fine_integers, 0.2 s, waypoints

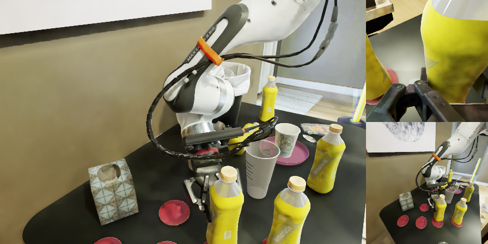R 415 251 129, -68 45 -58, 56 83 0, 60. Camera 219 573 564, 61 -65 -46, -75 -66 -5
41474,25086,12942,-6400,-21092,-3310,6025

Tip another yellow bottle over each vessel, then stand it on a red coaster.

41836,25616,10571,-6607,-20337,-3536,2090
